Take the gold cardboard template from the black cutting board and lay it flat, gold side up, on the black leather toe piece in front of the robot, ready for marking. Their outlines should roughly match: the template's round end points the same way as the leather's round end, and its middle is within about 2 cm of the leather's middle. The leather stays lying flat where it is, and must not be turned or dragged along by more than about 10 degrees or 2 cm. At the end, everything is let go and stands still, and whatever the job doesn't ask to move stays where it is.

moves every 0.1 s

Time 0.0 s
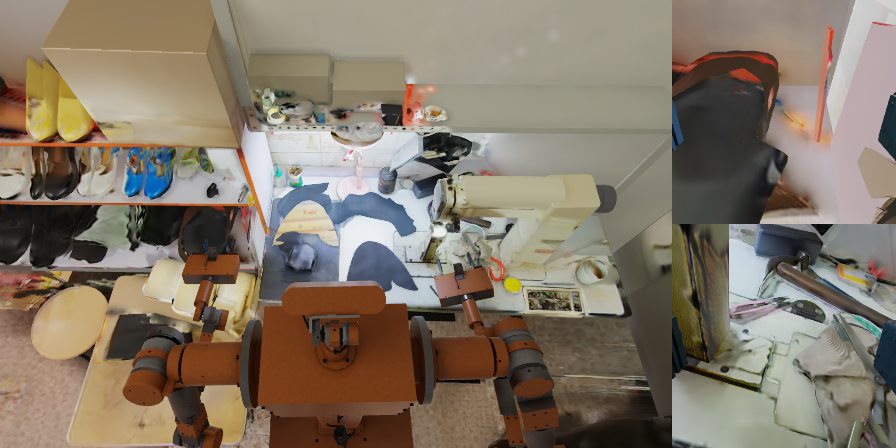C560 R588811392498535594596475511088e609794247 L394810409499536593600502500088e393806264

R493499498497500501500
R485498497494501503500 L504503499
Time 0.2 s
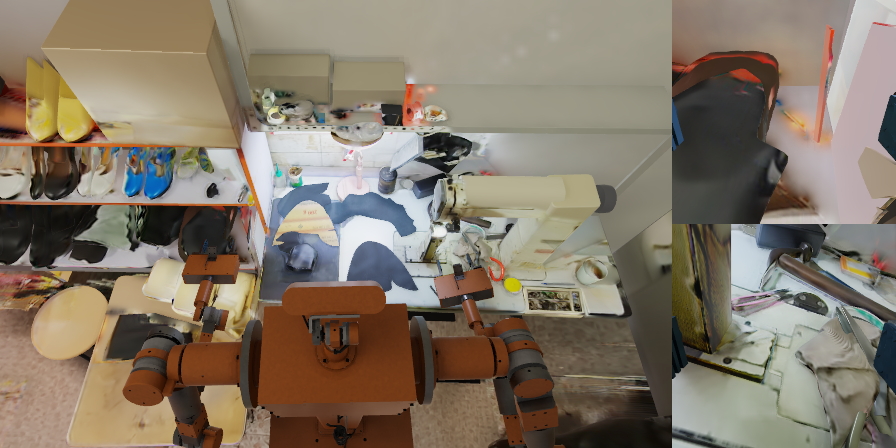C560 R587812391498539592596476512088e608795248 L394810409499535593600502500088e393806264

R474494496491501505500 L504503499
R465494494487501507500 L502502499
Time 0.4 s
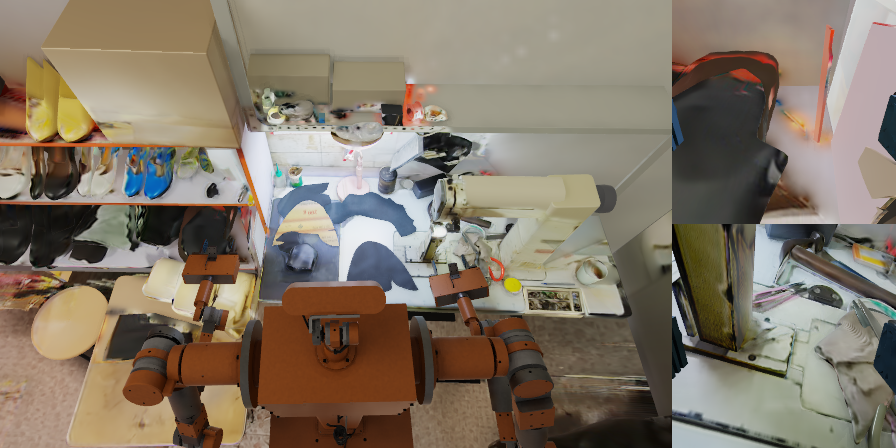C560 R583812390498545590597479513088e604797250 L394810409499535593600502500088e393806264

R454490495484501508496 L502502499
R446489495481501508495 L502502500
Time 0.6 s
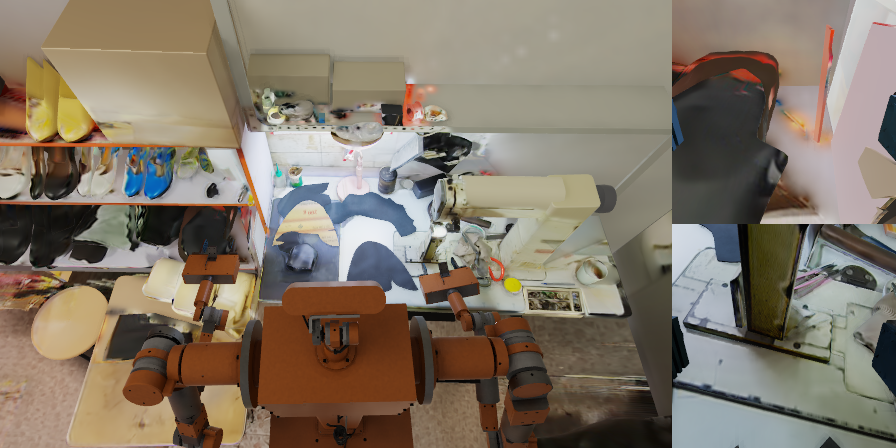C560 R572812387496560580598488515086e591803261 L394810409499535593600502500088e393806264

R442488506480498506500
R440486517481495504500
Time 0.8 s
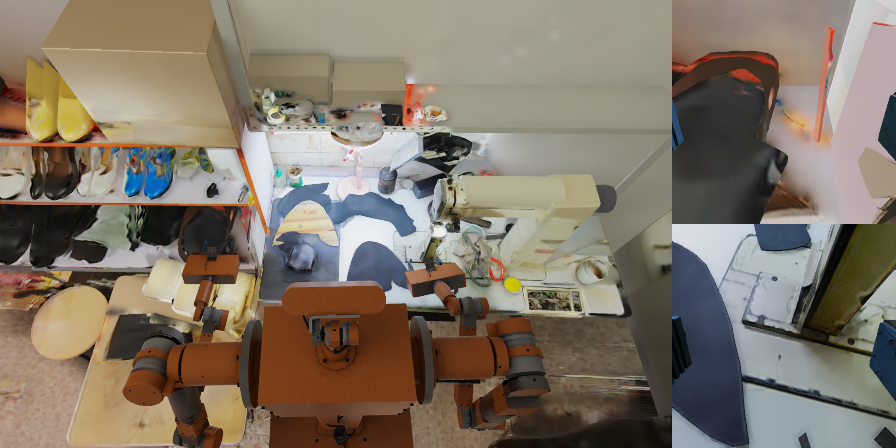C560 R560810388492572569598493518084e577808279 L394810409499535593600502500088e393806264

R441485527482493500500
R442486532483491498500
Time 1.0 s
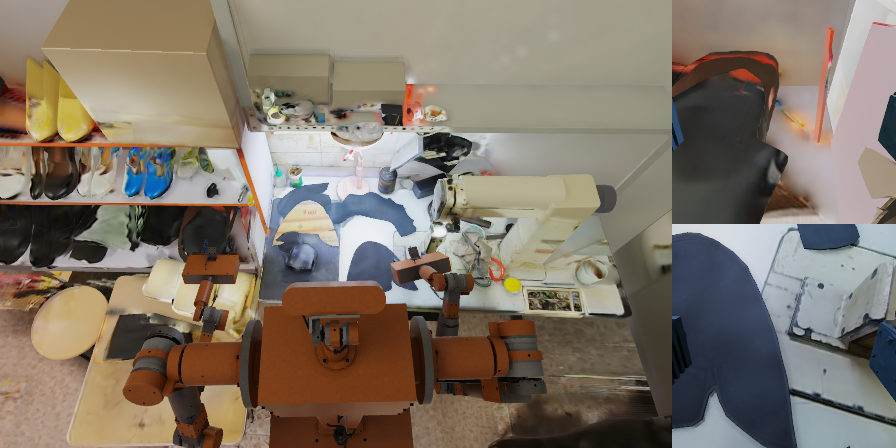C560 R548809393490582557597495524084e565807300 L394810409499535593600502500088e393806264

R445487536484489497495
R448489537484488496495
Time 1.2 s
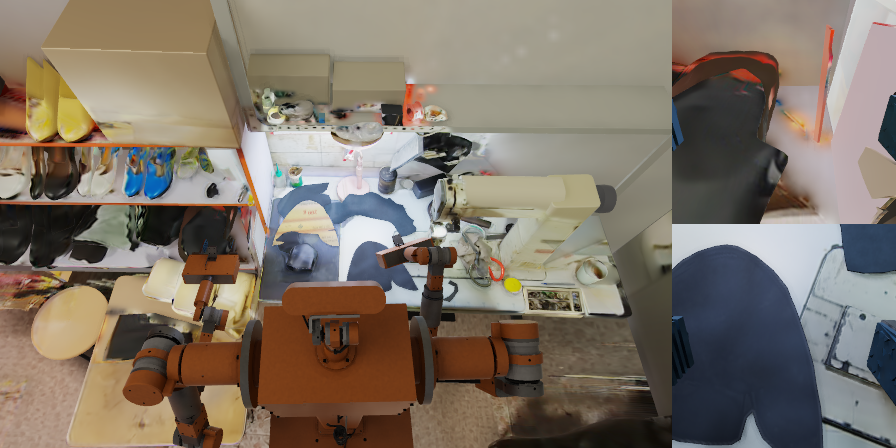C560 R537808400488588545594496533081e557802318 L394810409499535593600502500088e393806264

R449490536485490496500
R449491535485492495500
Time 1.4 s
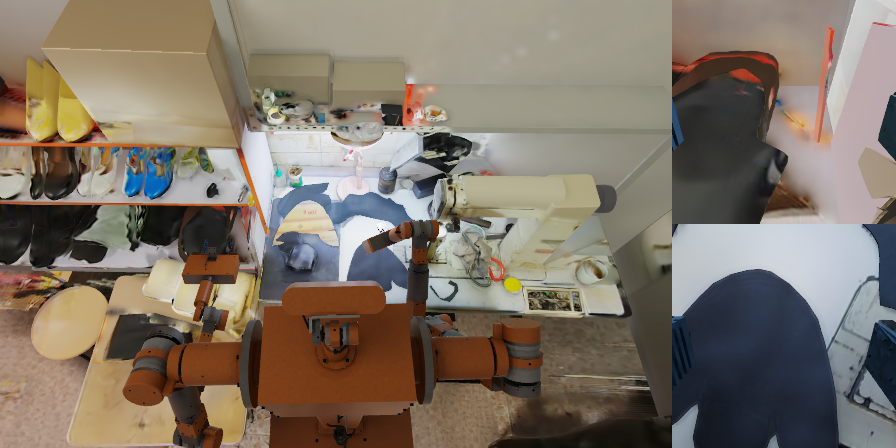C560 R527807407489594533592497540080e550795332 L394810409499535593600502500088e393806264

R447492532485494495500
R446492530485496496500
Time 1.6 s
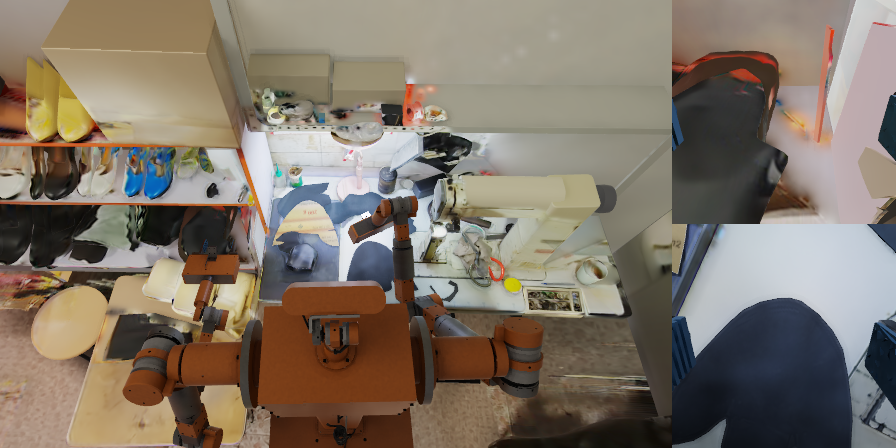C560 R516806414491597522589498545080e544785343 L394810409499535593600502500088e393806264

R444493526486502496500
R442493522488506495500
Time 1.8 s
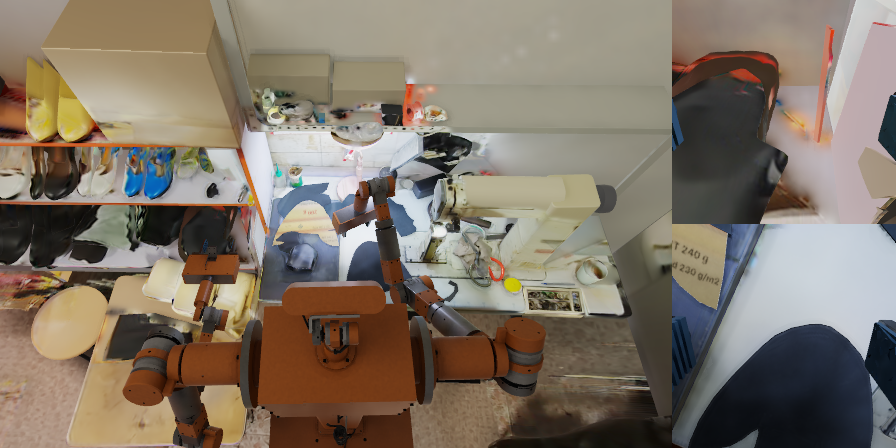C560 R504806419496599512591499542080e537774351 L394810409499535593600502500088e393806264

R444499516489509495500
R446503513490511495500
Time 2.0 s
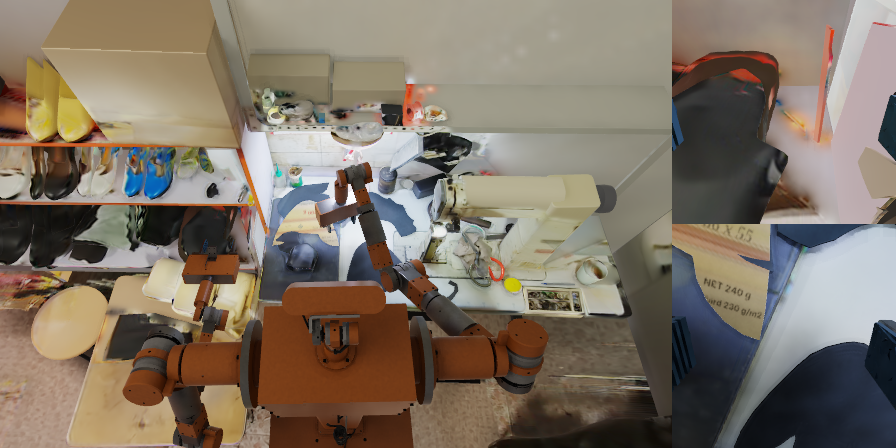C560 R493807422500600504594499535080e530762357 L394810409499535593600502500088e393806264

R464513508494507496500
R482521503497503498500
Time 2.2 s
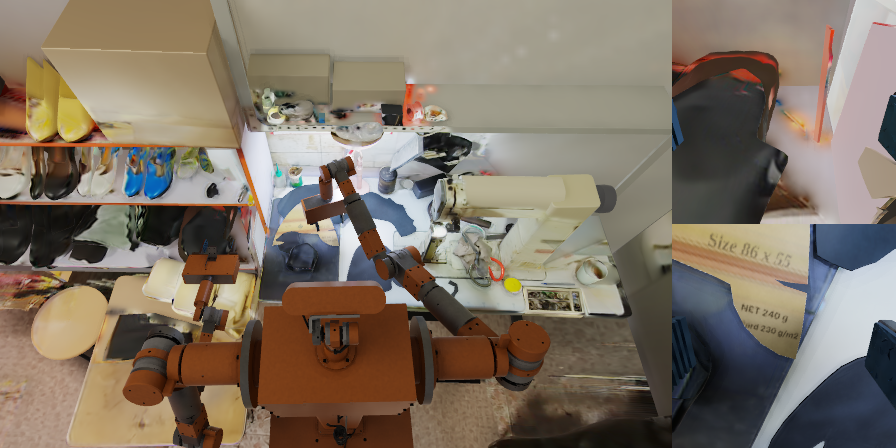C560 R485810424502600501595498531080e527754361 L394810409499535593600502500088e393806264

R493522500
R498515499
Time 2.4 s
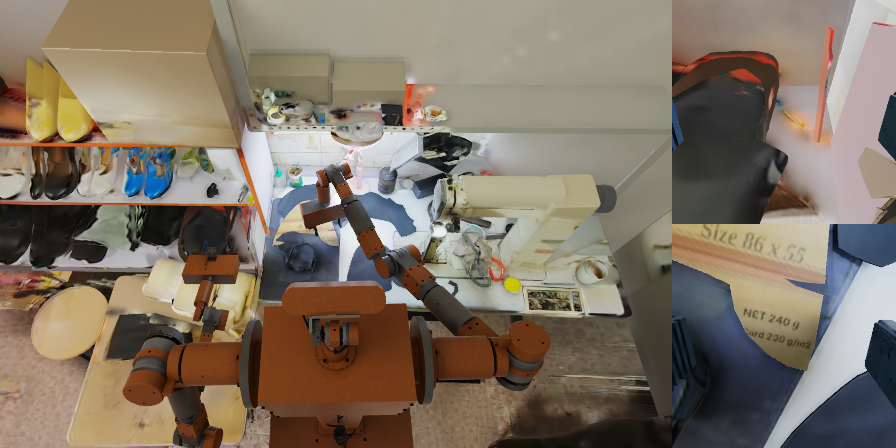C560 R484815423502600499595498531080e527753361 L394810409499535593600502500088e393806264

R499506500
R499500500
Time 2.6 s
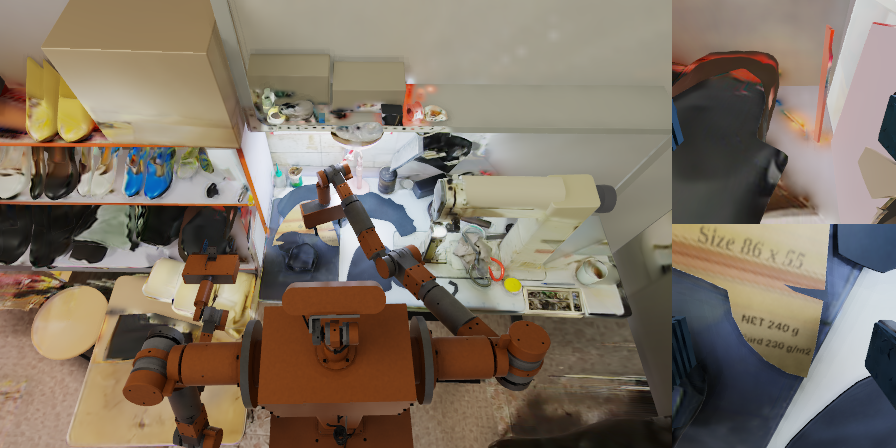C560 R484816424502600500595498531080e528753361 L394810409499535593600502500088e393806264

hold
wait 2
R499503499
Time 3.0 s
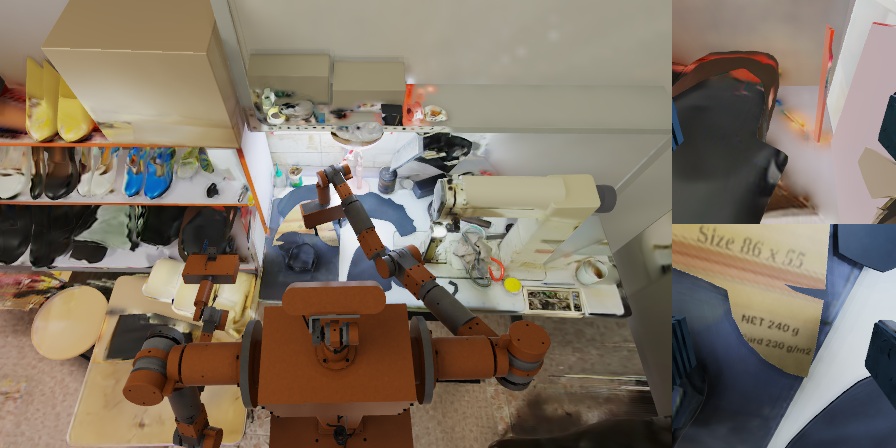C560 R484816424502600500595498531080e528754361 L394810409499535593600502500088e393806264

R499508498
R499513498
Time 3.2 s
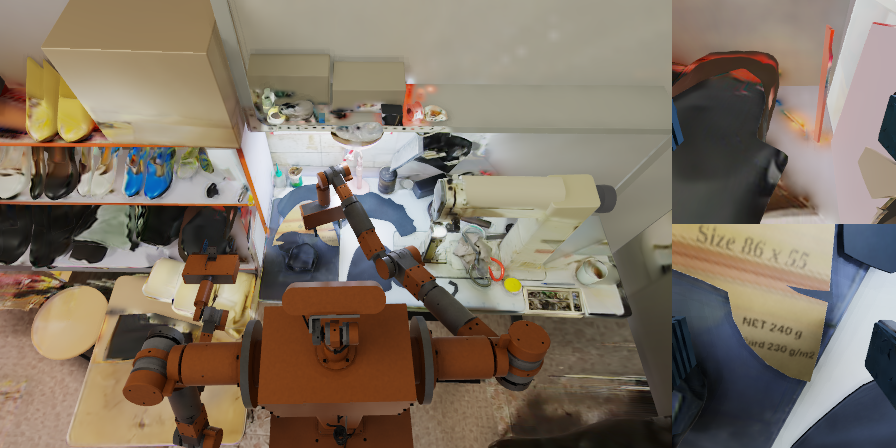C560 R484818423502600500595498531080e528754361 L394810409499535593600502500088e393806264

R498516497
R499516498
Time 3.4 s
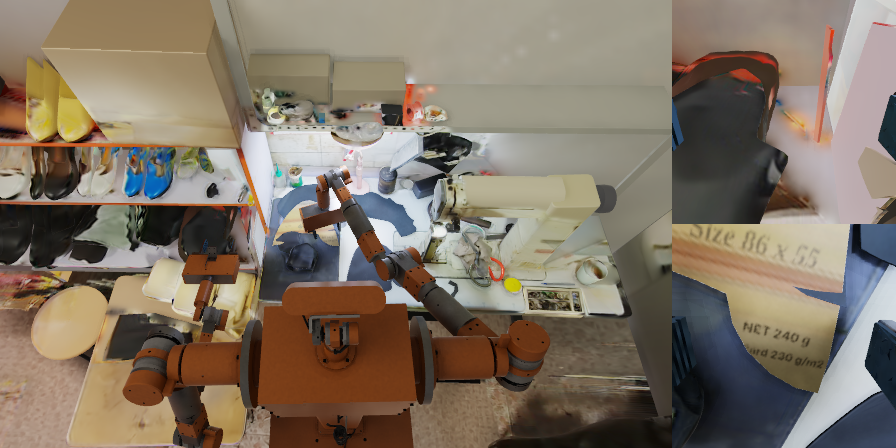C560 R483821423501600499595499530080e528755360 L394810409499535593600502500088e393806264

R499515498
R500511499
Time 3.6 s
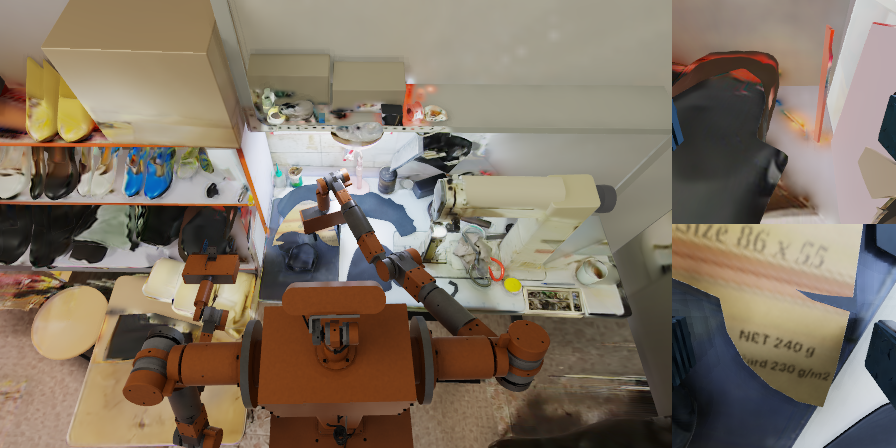C560 R483824422501600499595499530080e528756360 L394810409499535593600502500088e393806264

R500507499
R500505500
